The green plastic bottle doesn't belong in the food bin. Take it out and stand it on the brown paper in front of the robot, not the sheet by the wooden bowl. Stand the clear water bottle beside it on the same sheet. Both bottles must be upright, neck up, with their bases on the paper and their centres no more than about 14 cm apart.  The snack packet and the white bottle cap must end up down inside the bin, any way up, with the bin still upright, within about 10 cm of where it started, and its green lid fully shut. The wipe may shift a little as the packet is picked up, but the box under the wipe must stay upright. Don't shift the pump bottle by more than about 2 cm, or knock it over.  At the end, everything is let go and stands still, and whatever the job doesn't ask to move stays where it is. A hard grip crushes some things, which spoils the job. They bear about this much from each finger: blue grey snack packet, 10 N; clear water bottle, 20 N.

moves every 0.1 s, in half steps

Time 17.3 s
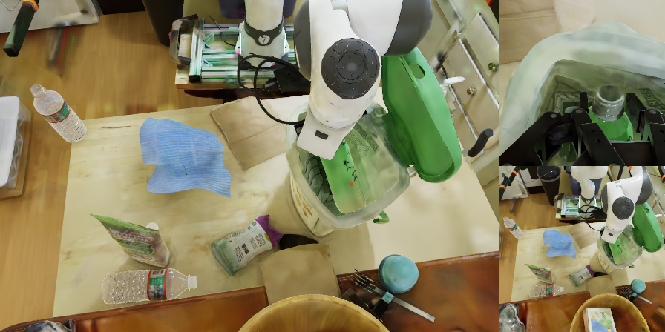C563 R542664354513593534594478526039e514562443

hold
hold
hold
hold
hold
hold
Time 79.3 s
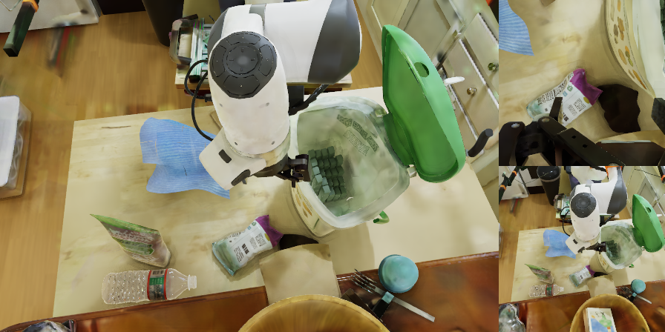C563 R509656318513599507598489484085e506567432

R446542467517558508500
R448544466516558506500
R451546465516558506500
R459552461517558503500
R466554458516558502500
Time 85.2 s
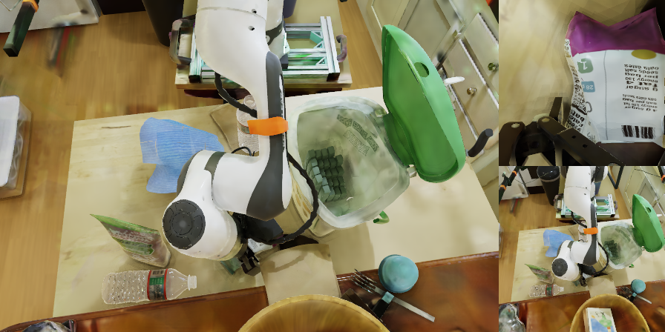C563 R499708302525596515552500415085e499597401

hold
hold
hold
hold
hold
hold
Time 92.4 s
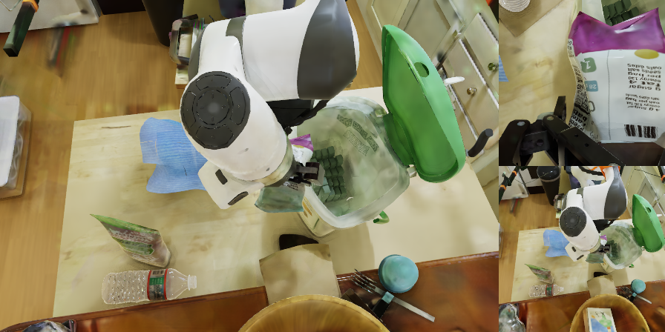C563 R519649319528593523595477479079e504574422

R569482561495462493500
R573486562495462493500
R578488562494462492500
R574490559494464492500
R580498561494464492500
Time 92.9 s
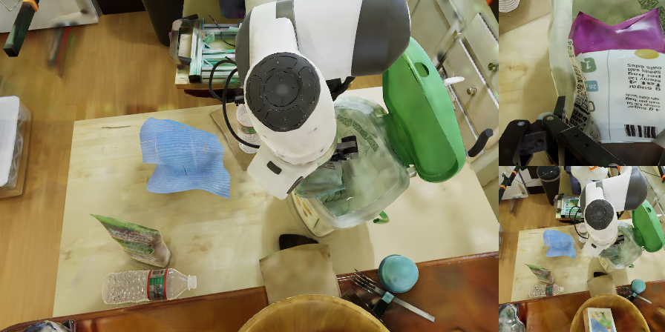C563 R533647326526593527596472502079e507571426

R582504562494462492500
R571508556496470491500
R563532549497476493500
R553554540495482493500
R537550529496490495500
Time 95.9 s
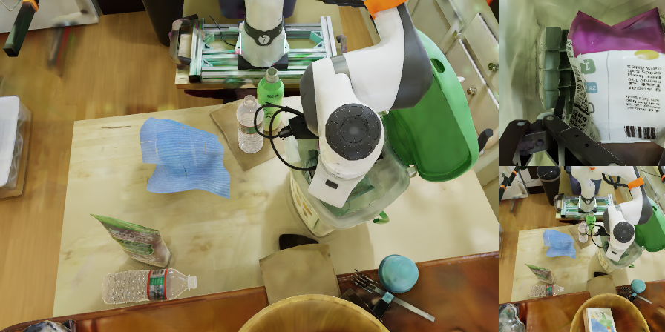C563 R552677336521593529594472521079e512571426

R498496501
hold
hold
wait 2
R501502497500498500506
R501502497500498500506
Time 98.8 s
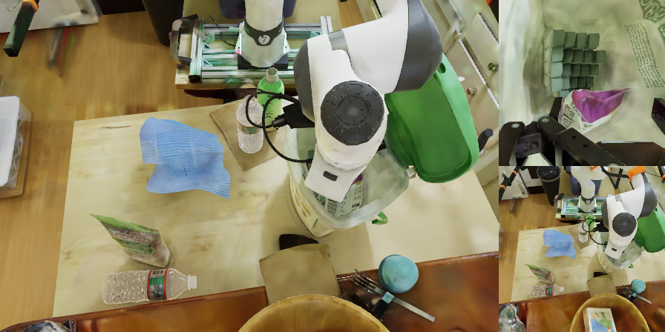C563 R548661333522593529593471522085e511569428

R478332514499504492500
R488326518495504489500
R496324521495506489500
R504324524492506488500
R509324525492506488500
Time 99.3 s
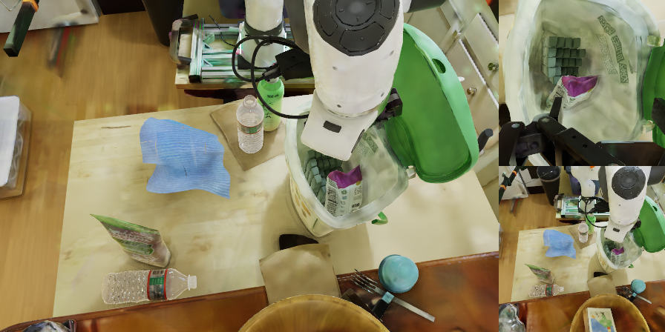C563 R545631333526594523592469523085e511566435

R518326525492508488500
R526328524491510489500
R546336525491510489500
R564342526491510489500
R585366530491510491500
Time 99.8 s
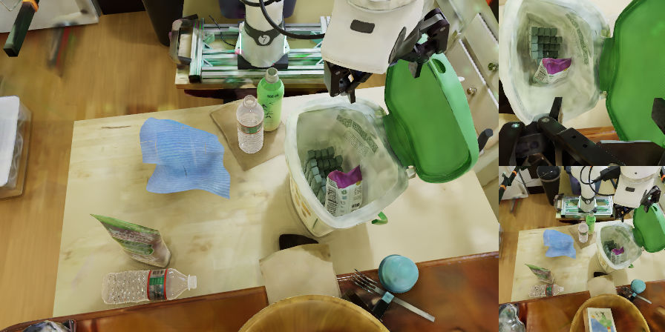C563 R550602334531594512592467523085e512563440

R601390530492510492500
R599436531496508495500
R589474528498506496500
R560494522501506497500
R541516514501506497500
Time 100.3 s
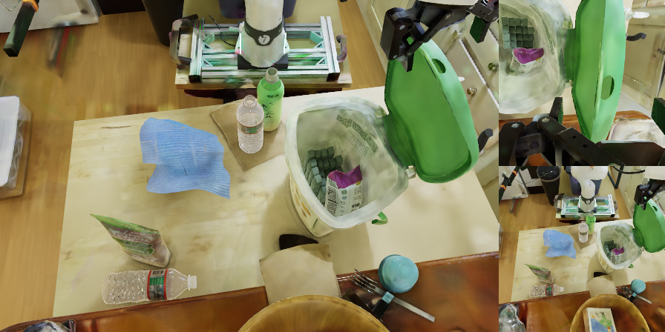C563 R565592337532594507591467524085e515563441

R525528513501506497500
R521536513503506497500
R518536516503506497500
R517528519501506497500
R516518521501506497500
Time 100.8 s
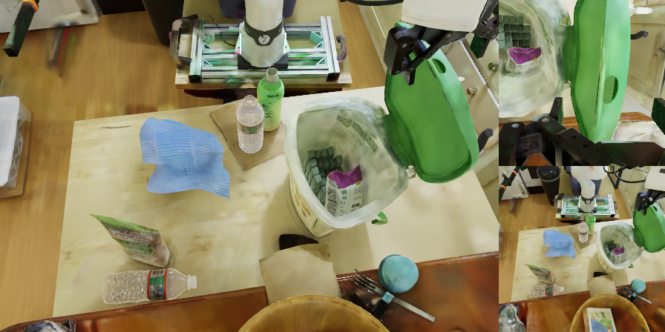C563 R568598336532594508592467523085e515563442

R515514524
R515512524
R515514524
R515518524
R512514523
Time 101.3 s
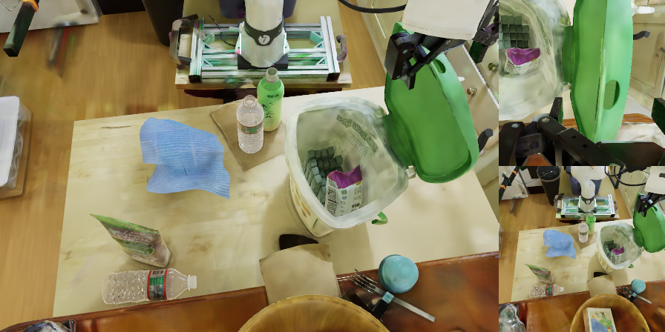C563 R569600336532594507592467522085e515562443

R511508524
R510502522
R510500522
R509498520
R509498520
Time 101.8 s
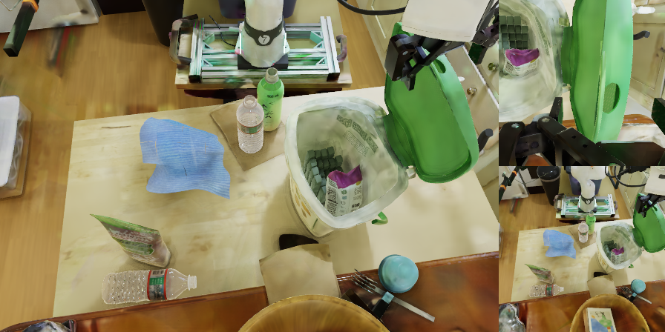C563 R570601337532594507592467522085e515562444

R506500519
R502502514
R500502509
R497504503
hold
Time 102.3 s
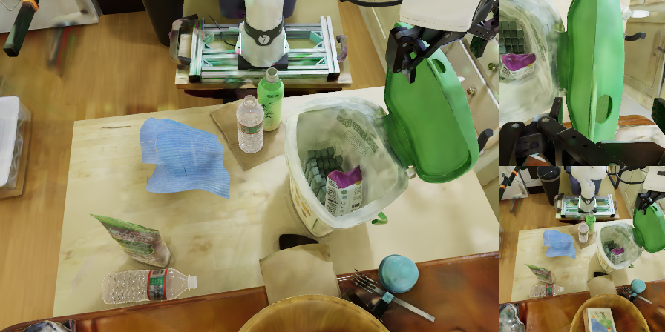C563 R570601339533594507592466520085e515561447

R498502496
R500500496
R503498497
R503498497
R503498497
R503498497
R503498497
R503498497
R503498497
R503498497
R502498495
R502498495
R500498496
hold
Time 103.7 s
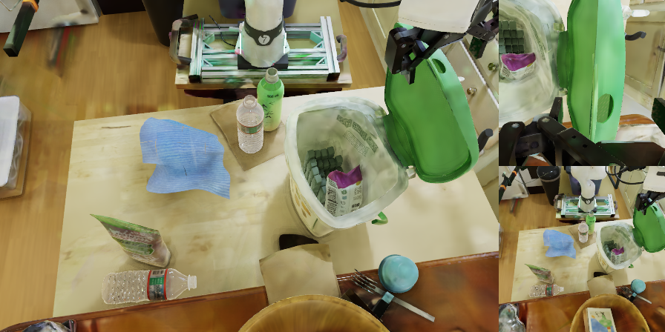C563 R570601339534594507592466520085e515561447

hold
hold
hold
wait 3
R481506497
R465512491500502500500
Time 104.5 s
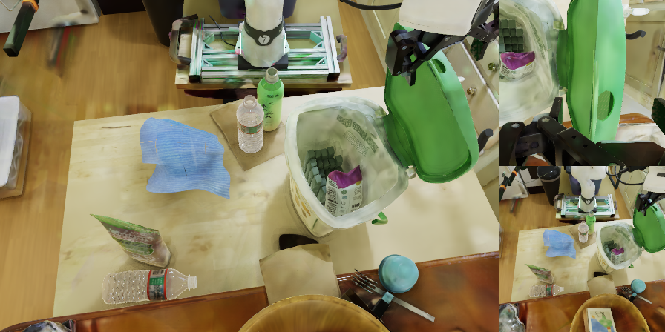C563 R570601338534594507592465520085e515561446

R442520487
R425530483501502497500
R417538486501500493500
R417544491503498488500
R421550494503498483500
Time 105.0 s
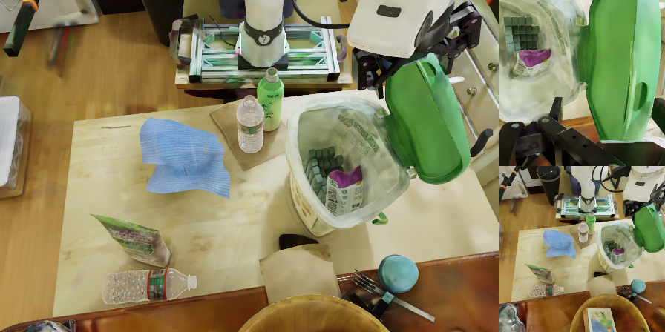C563 R558604334537593506591462518085e513561445

R422560497504498481500
R425572498504496481500
R429578499504496479500
R434584499504496479500
R437586495503498477500
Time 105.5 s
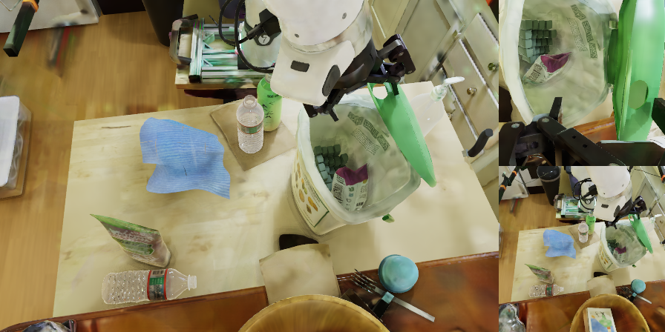C563 R544614332548587511585451517085e509562444

R455566498501500482500
R462570497500500480500
R463572497499500478500
R469562499496500482500
R466572498498500481500
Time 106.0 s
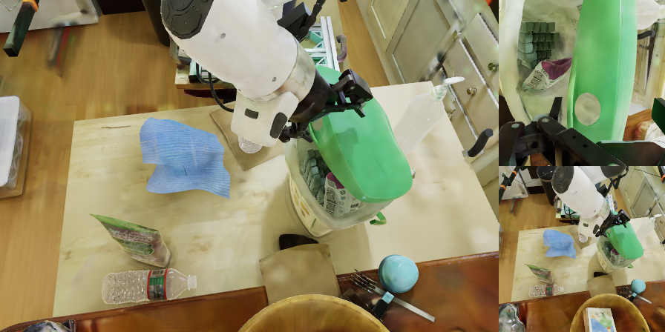C563 R537626331558581514579441515085e506563440

R466578498497500479500
R474566501499502483500
R478574499498502486500
R480578500497502488500
R486580502494502492500
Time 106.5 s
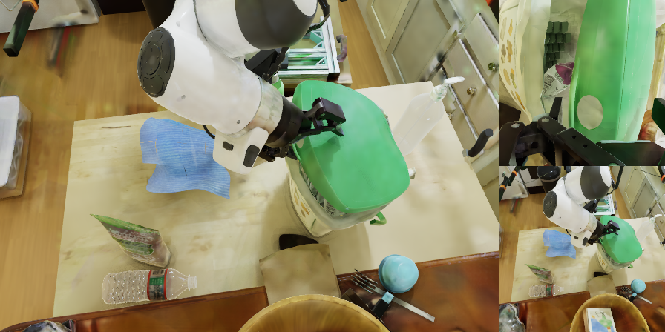C563 R532639329564575515574434514085e503565436

R488580503495502493500
R477562502494502496500
R465544500
R451520498
R443502495
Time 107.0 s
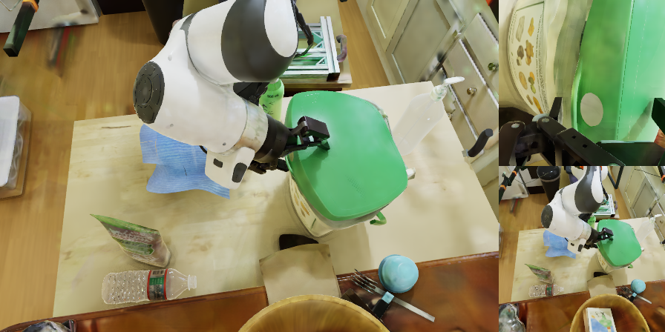C563 R528648329565574514573433514085e502567433

R447466495
R455436496
R462410499
R468400501
R471414504
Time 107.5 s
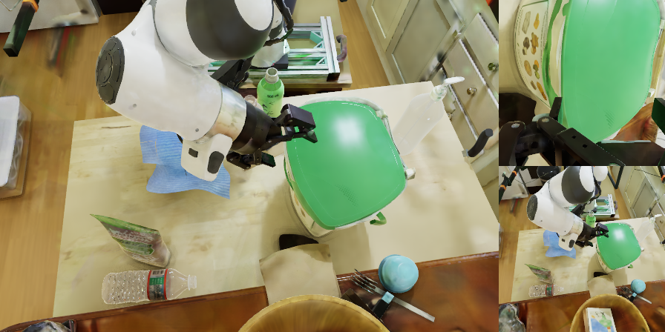C563 R522637326566574512572433516085e500567434

R477432508
R483460510
R488480512
R490492513
R490496513
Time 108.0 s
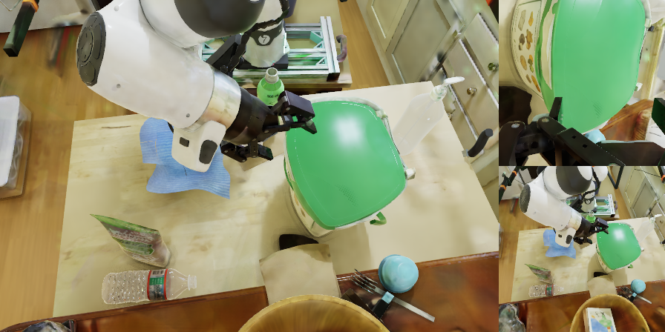C563 R520631326566574512572433516085e500567434

R490496513
R490496511
R491498510
R494498507
R498498505
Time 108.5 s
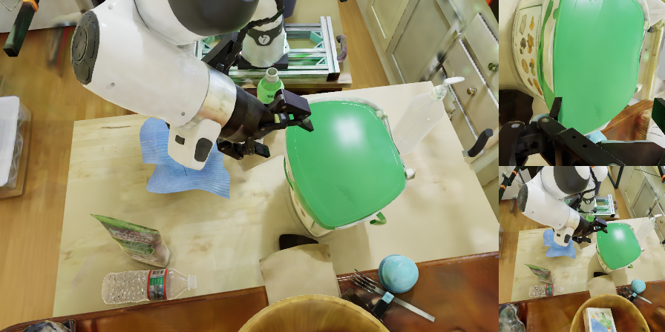C563 R519630327566574512572432515085e499567434

R500500504
R502500504
R502502504
R502504504
R503504501
R503504501
R503504501
R503504501
hold
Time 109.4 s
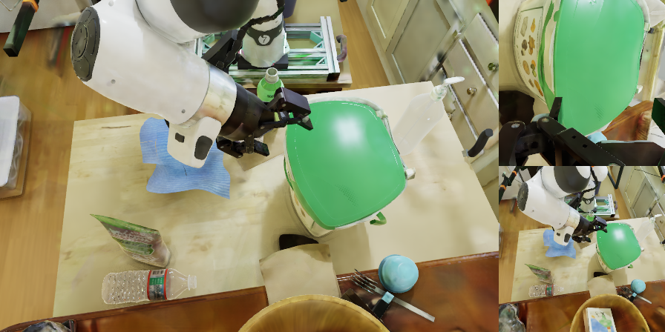C563 R519630328566574513573433515085e500567434

hold
hold
hold
hold
hold
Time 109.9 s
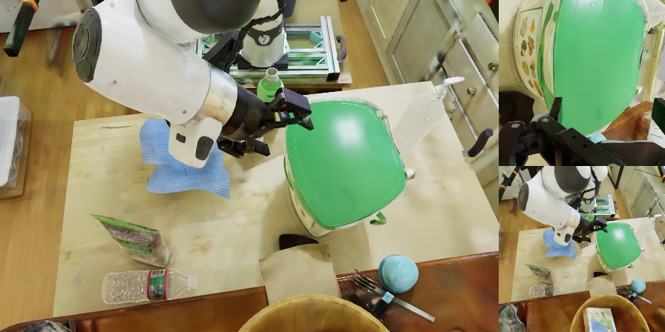C563 R519630328566574513573433515085e500567434

hold
hold
hold
hold
hold
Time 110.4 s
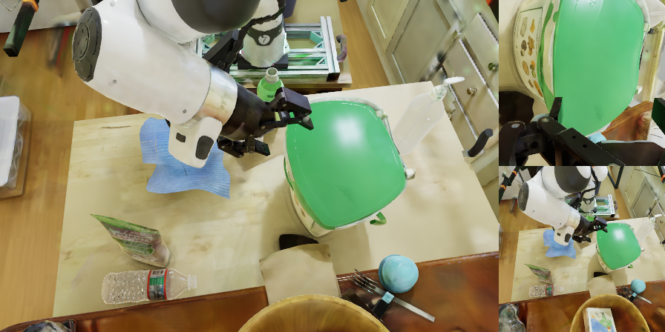C563 R519630328566574513573433515085e500567435

hold
hold
hold
hold
hold
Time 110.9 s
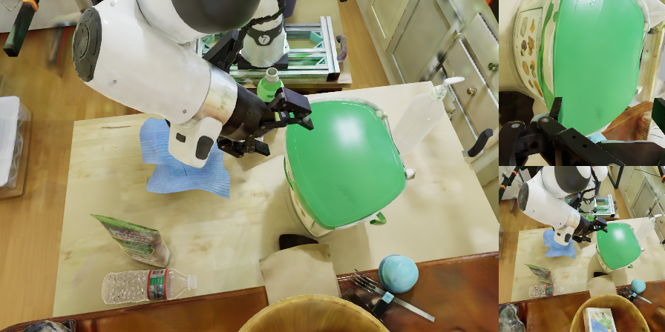C563 R519630328566574513573433515085e500567435

done
